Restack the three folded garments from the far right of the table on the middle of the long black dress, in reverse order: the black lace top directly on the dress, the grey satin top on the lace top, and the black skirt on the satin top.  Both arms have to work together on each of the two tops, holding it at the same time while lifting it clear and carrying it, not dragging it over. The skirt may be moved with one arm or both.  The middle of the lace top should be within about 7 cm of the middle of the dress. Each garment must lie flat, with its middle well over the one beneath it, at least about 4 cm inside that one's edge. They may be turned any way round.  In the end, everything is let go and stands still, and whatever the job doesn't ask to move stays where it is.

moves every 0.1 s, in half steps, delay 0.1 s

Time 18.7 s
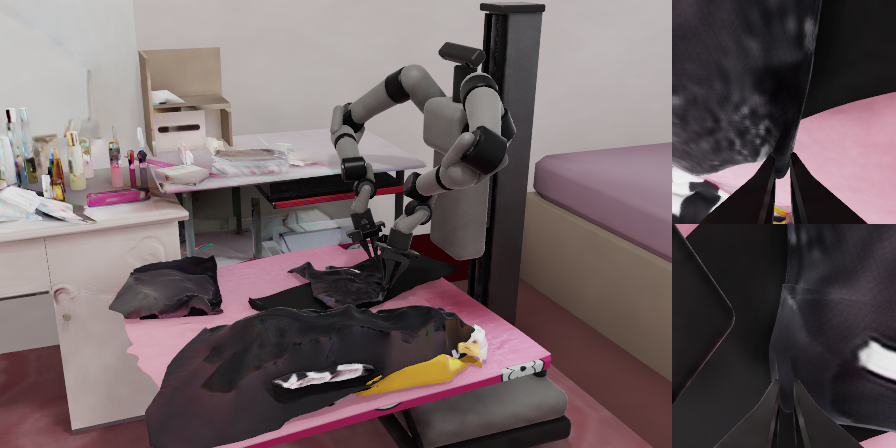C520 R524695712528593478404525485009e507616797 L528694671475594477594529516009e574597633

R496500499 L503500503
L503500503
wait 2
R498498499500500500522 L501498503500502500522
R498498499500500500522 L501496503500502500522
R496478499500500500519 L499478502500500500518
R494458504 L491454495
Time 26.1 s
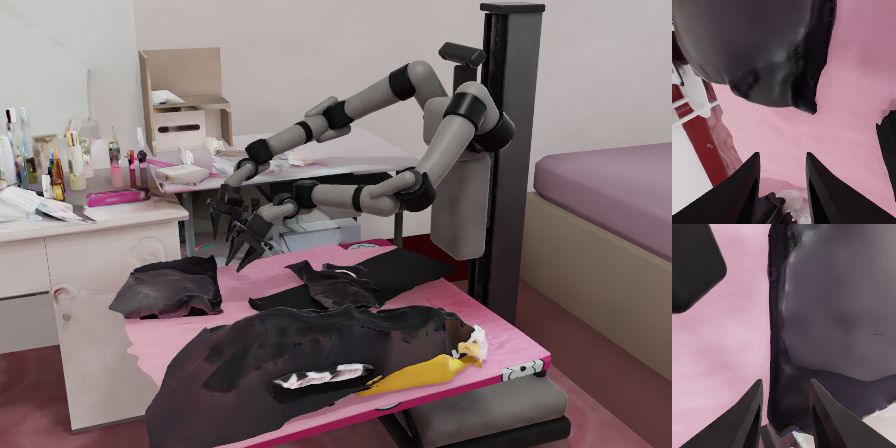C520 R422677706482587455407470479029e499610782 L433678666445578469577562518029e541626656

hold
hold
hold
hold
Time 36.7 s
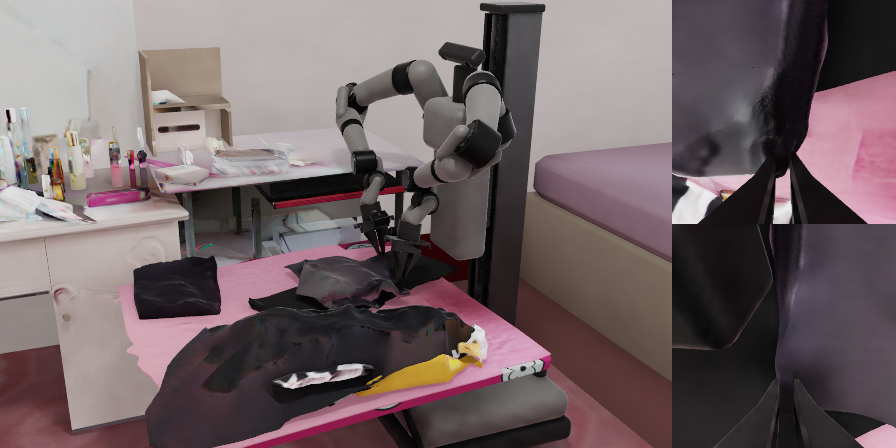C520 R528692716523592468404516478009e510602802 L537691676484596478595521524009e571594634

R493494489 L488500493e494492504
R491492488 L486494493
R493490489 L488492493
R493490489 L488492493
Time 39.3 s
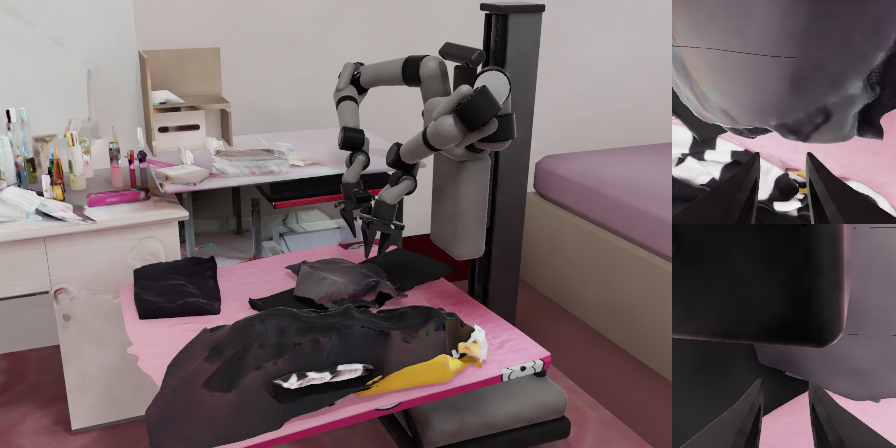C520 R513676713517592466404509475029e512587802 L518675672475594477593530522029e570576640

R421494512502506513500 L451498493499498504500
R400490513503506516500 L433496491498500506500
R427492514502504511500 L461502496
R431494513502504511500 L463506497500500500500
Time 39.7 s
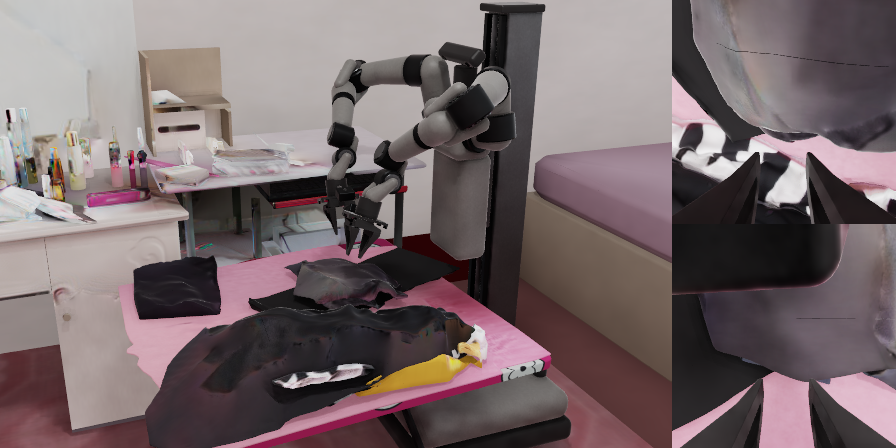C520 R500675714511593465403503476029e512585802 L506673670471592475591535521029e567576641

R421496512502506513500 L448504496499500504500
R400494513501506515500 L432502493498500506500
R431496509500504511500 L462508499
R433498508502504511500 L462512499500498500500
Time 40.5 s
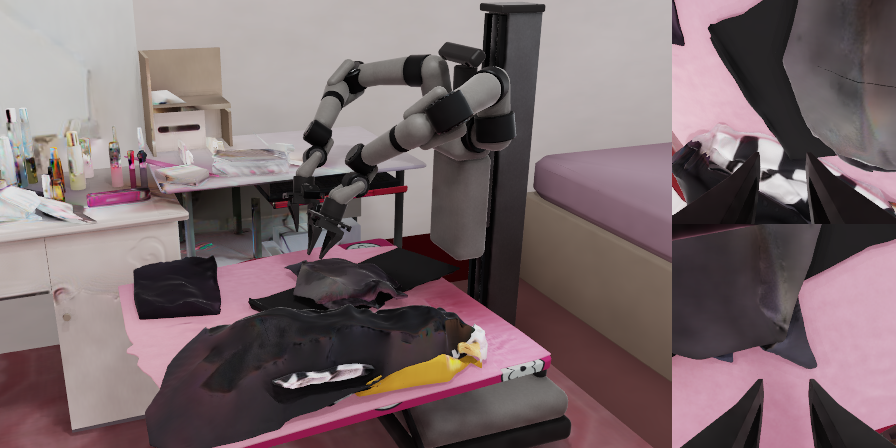C520 R475673713498593465403490478029e510586799 L482671668462589474588544520029e556580646

R426504505500504511500 L449520499499500502500
R408504507502506513500e484526490 L436520496499500504500
R435504510503504510500e489522496 L459518502
R441510511502504507500 L459518502502500501500
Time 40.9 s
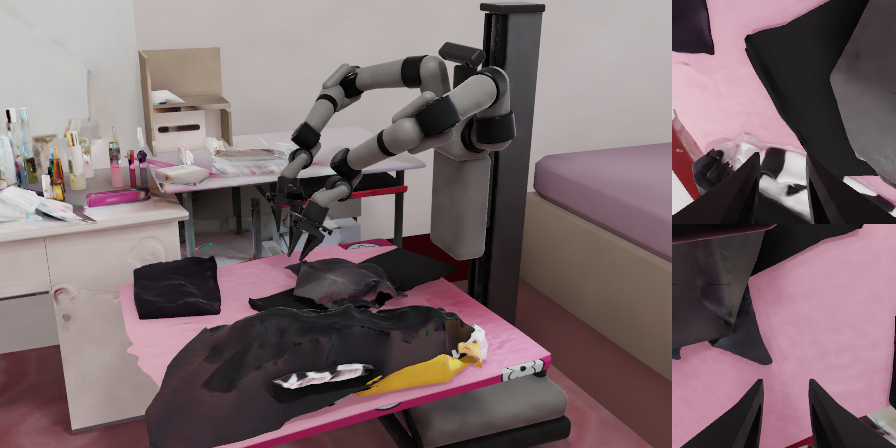C520 R462673712492593463404483479029e508589796 L470672667458587473586548518029e551583649

R428510512503504510500 L447518500501500503500e472534513
R409506512502506513500 L436520496499498504500
R436502507501504509500 L461522501
R438504505502504507500 L462524505500500500500
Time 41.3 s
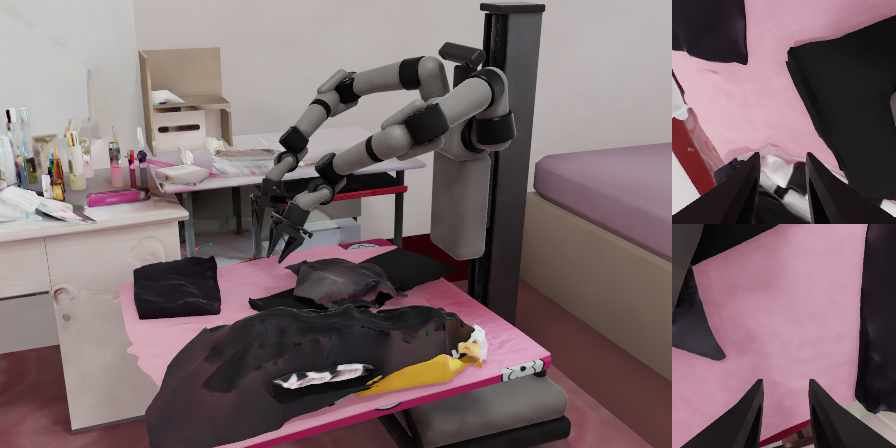C520 R450675712486592464405478479029e505592793 L458673665454584472584552518029e546588652

R429508508501504509500 L447520500501500503500
R416504510502506513500 L437520498501500504500
R438506512503506510500 L459520502
R450506510502504505500 L468522506501500498500
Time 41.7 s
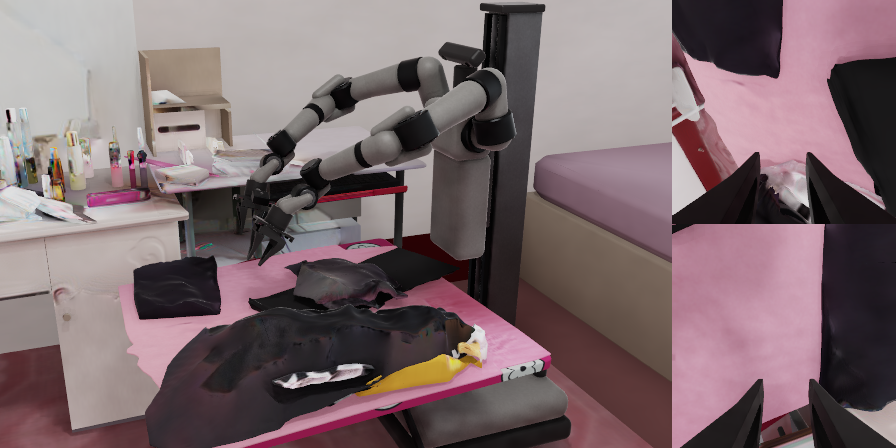C520 R438675711480591464406472480029e503595789 L446674665450582472581556516029e540592656

R452504508501504504500 L468518506500498500500
R448502513502506507500 L471518502
R459506515502504505500 L481520506503500499500
R467504514502504505500 L486518503
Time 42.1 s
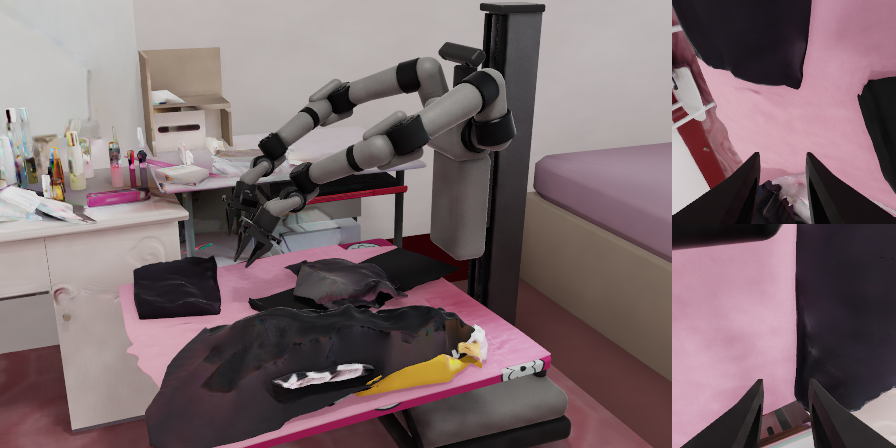C520 R430676710478590463407469481029e501598785 L438675665448580471580558516029e537595660

R471502515502504505500 L490516498
R477502515 L497514501
R477500515e499512504 L500514506
R479502518 L499516504501498498500
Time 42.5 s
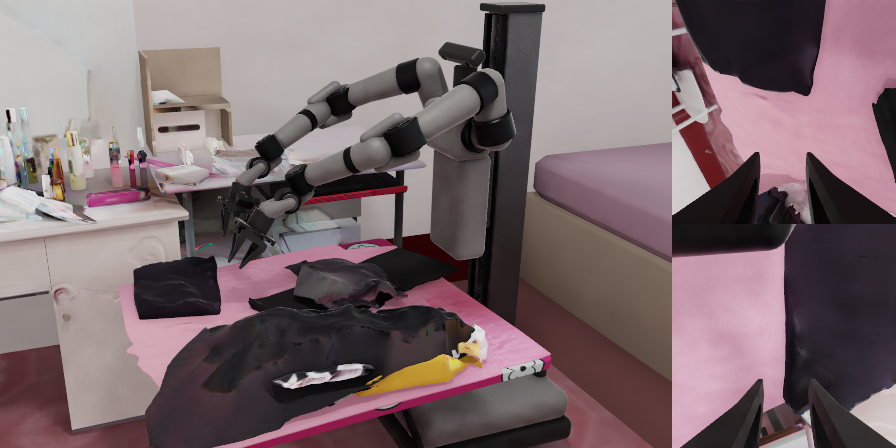C520 R427676709476590463408467480029e501599783 L435675664447580472580558516029e535597662

R481504518501506503500 L497514501
R481506517501506503500 L497514501
R476502519503506503500 L496514501
R474500518503504503500 L497514501
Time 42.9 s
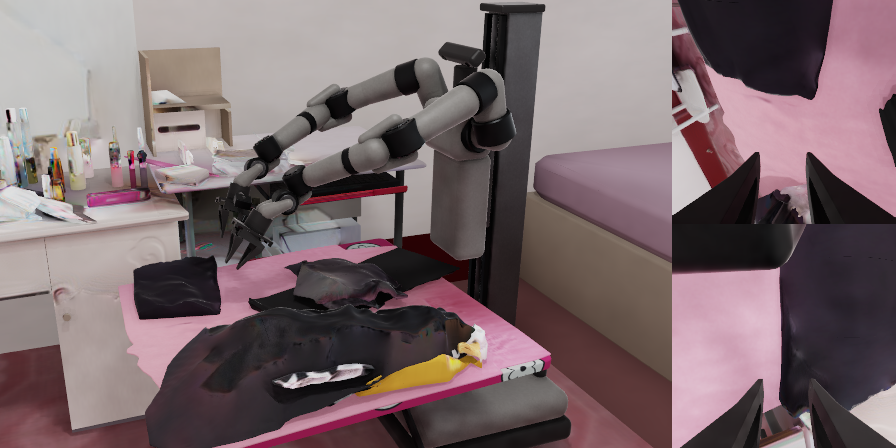C520 R426676709476590463408467481029e500601783 L433676664447580471579559516029e534598663

R481500517 L503516503
R486500516 L505514504
R487502519503506503500 L508512503
R487502519503506503500 L508512501
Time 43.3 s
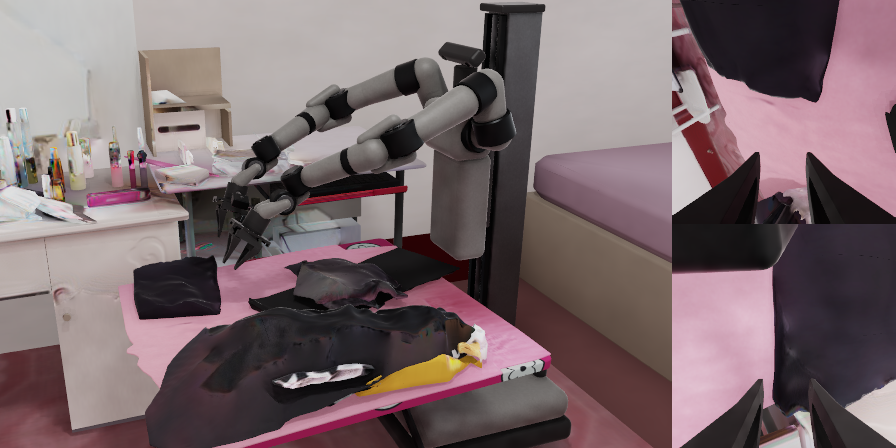C520 R424676709475589463408466480029e500601782 L432676665447580471579559516029e534598664

R489502519 L508512501
R489502519 L508512501
R489502517 L506512500
R493502512 L504508499
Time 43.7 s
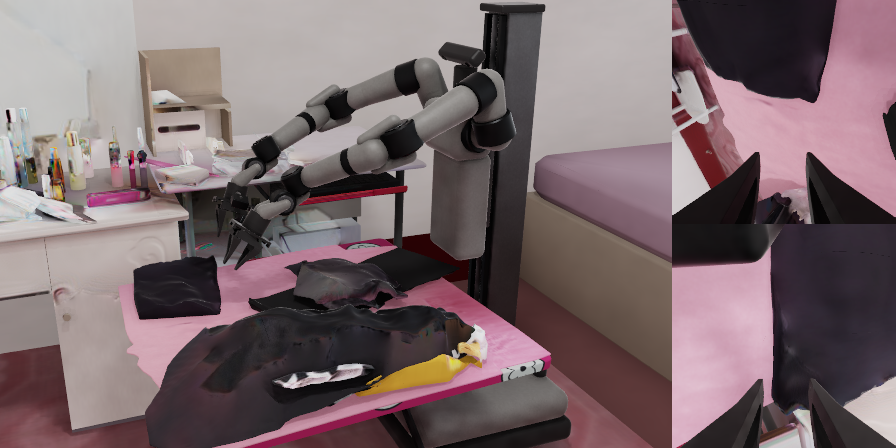C520 R424676710474589463408466481029e500601782 L433676665447580472580558516029e534598664

R495502509 L503504499
R495500507
R495500507
R499500504
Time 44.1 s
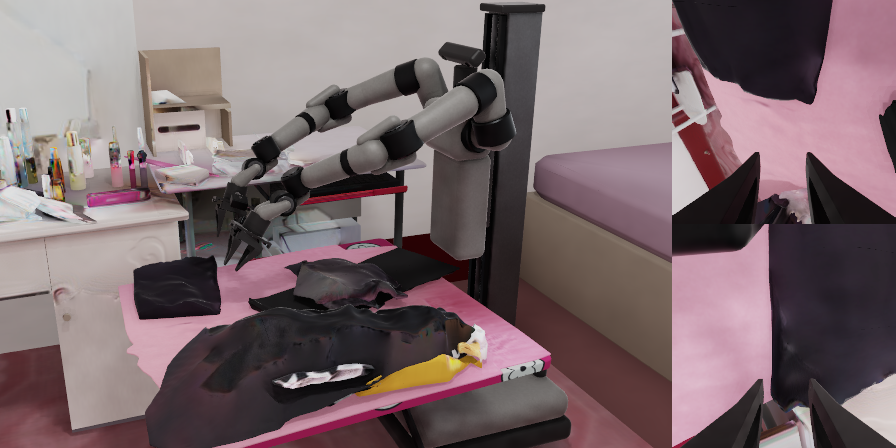C520 R423676710474590464408466482029e500601782 L433677665448580472580558516029e534599664

hold
hold
hold
hold
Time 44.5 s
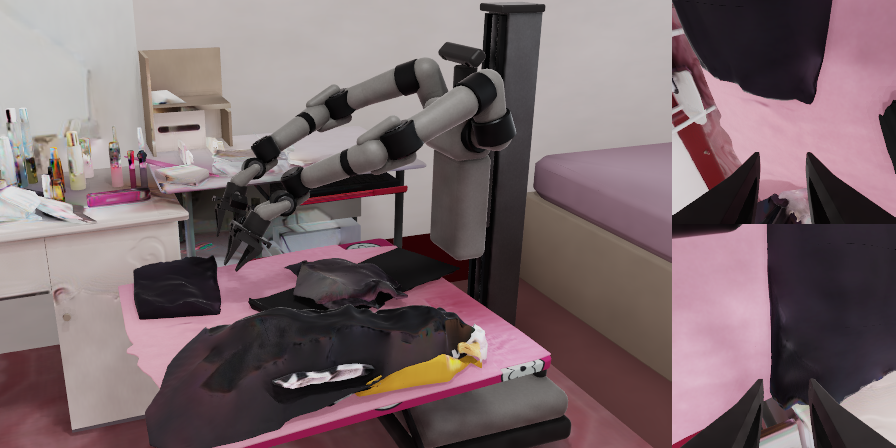C520 R423676711473590464408465482029e500601782 L433677665448581472580558516029e534599664

Le507522479
Le515546463
L504506501e520562456
L508512490e522570461
L506506489e526576465
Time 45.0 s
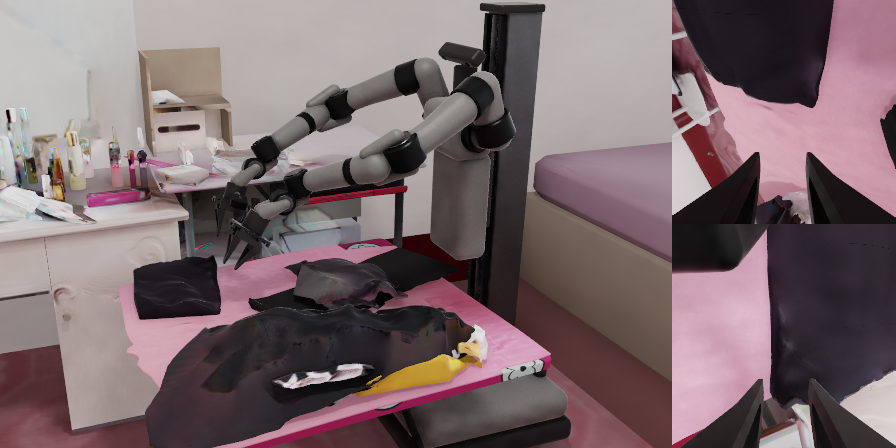C520 R423676711473590464408465482029e500601782 L432677666447580471580558514029e536606660

L503496497504496501500e528582470
L504496495e530588477
L505496487e534600482
L502490484e538616490
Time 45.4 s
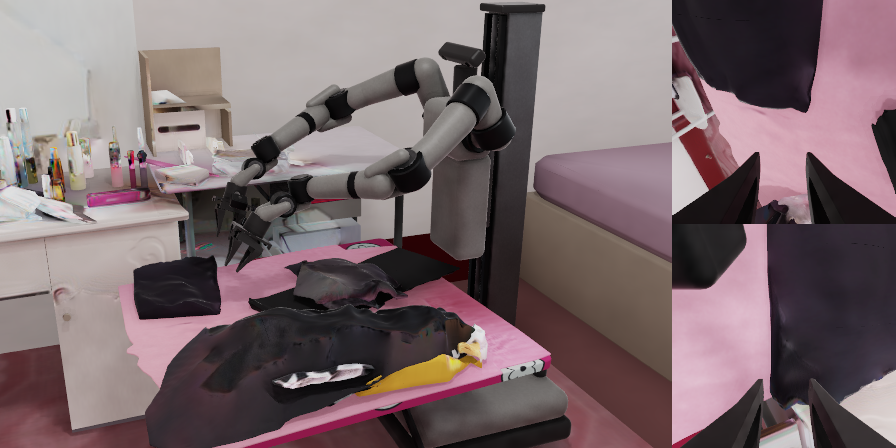C520 R423676711473590464408465482029e500601782 L433679667448581473581557514029e538615656

L500492487e540628500
L504494489e543640511
L504494482e545646523
L506490479499494502500e541626521
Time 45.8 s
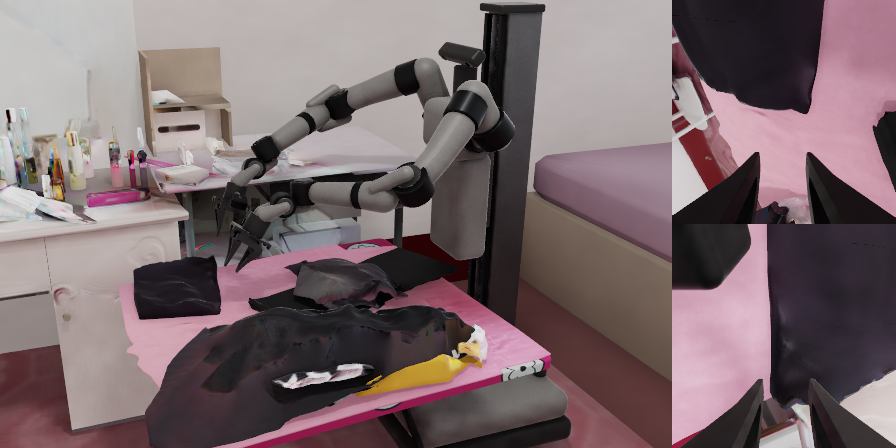C520 R423676711473590464408465482029e500601782 L432679667448581474581557514029e540624656

L507488475497492501500e536608519
L510488467497490501500
L512490462496488501500
L508486465495490502500e524560511
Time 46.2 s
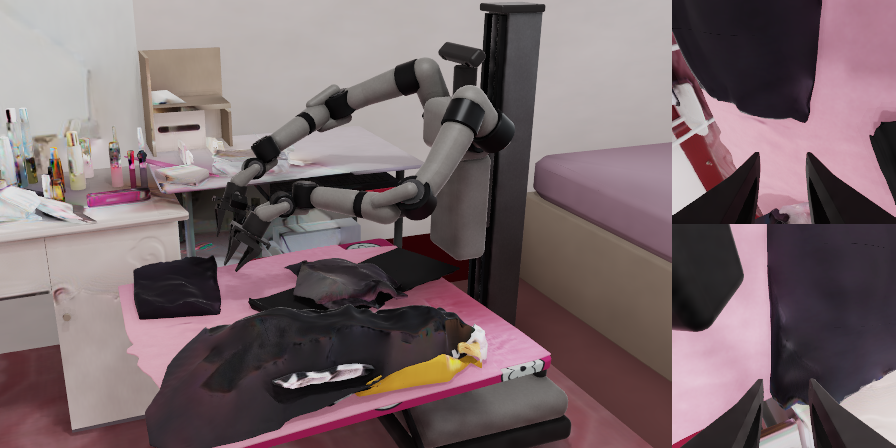C520 R423676711473590464408465482029e500601782 L432679670448582475581556513029e542632657

L507484464495490502500e524560511
L508490471499492502500
L509492476499492502500
L507488469497490503500
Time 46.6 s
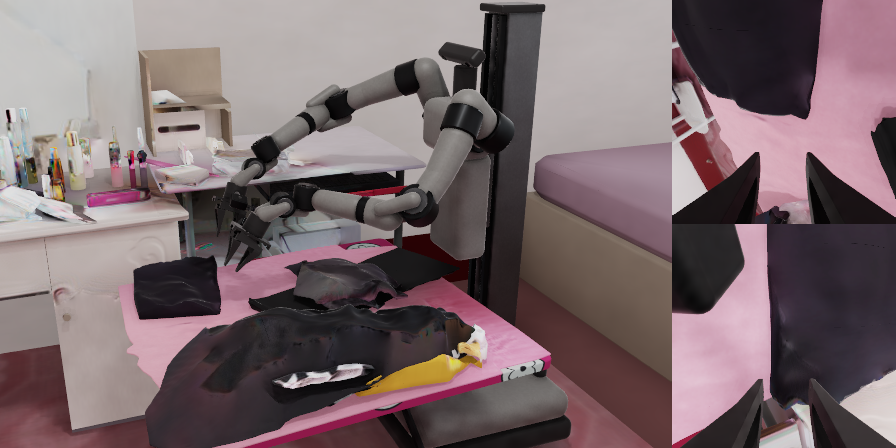C520 R423676711473590464408465482029e500601782 L432679669447581475581557514029e544636658

L505488470495492502500
L506490470496492501500
L506490470497492501500
L504492478497494503500
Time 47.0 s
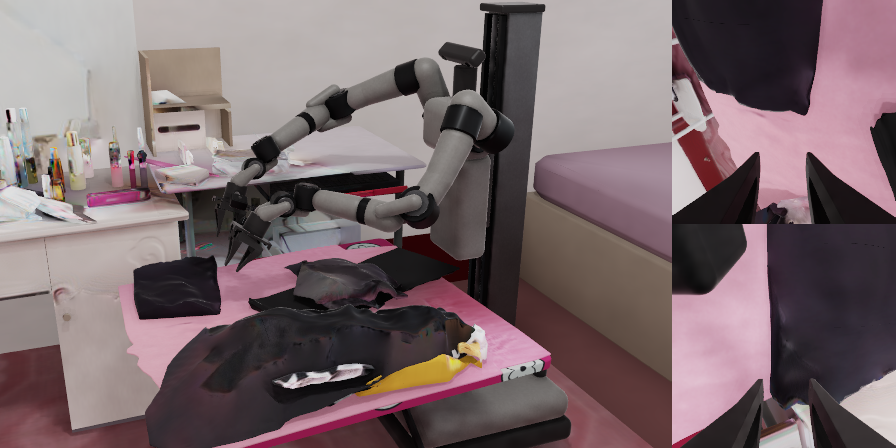C520 R423676711473590464408465482029e500601782 L433679667448581474581557515029e544638658

L502494488
L502498490
L501496492
L500496494
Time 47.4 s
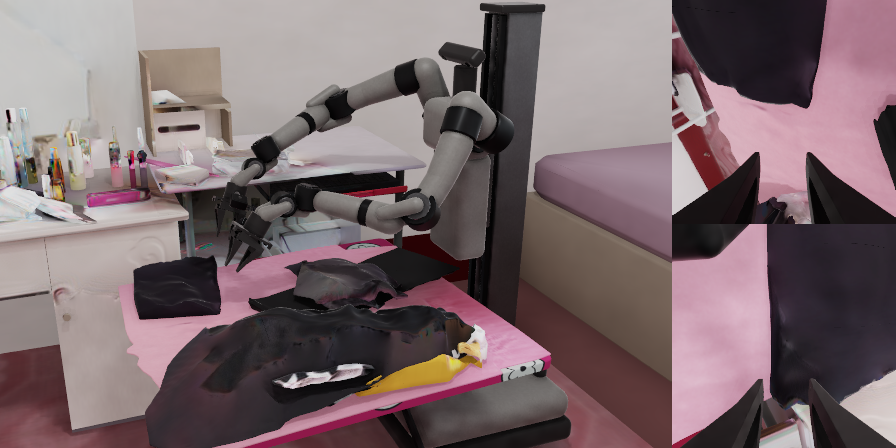C520 R423676711473590464408465482029e500601782 L433678666448581472580558516029e545639659

hold
hold
hold
hold
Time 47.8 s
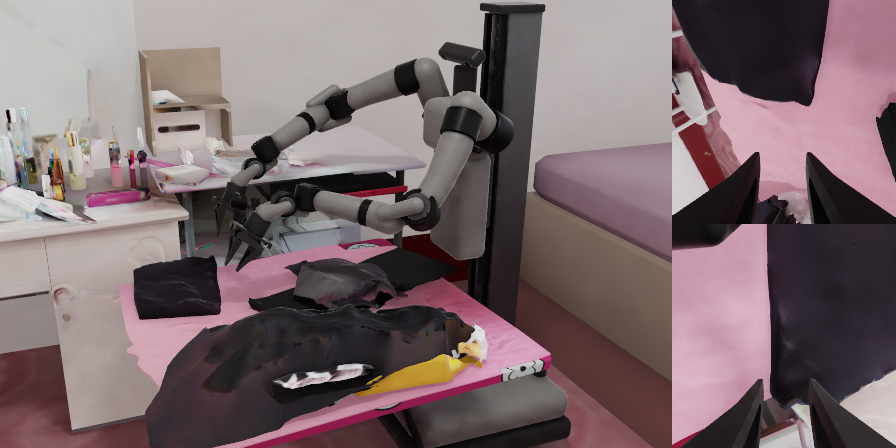C520 R423676711473590464408465482029e500602782 L433678665447580472580558516029e545639659

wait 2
R492528497499500497500 L487526502500500494500
R483556494499500496500 L476550502502500488500
R489554494 L478540507502502490500
R498554482500496494500 L473532516503504492500
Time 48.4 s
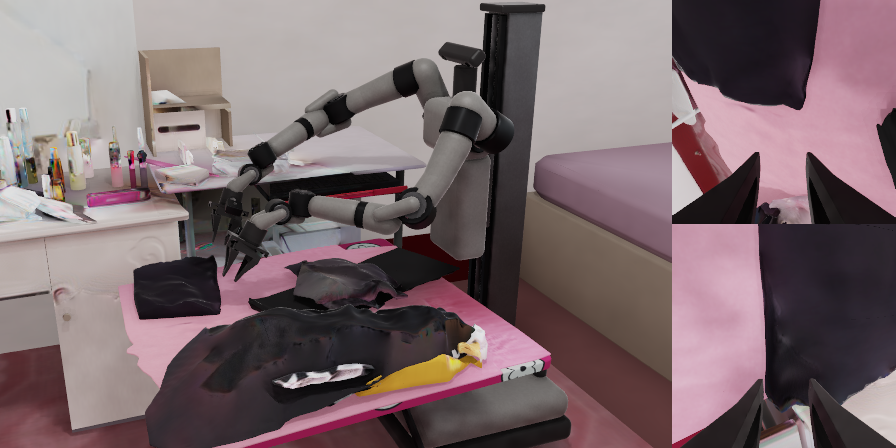C520 R420683713473590465407466484029e499605779 L432685663453583471583553518029e542639662

R490552480498496493500 L467534516503504492500
R490544486 L474532514503502492500
R500546487 L479526516
R499536485 L476518513
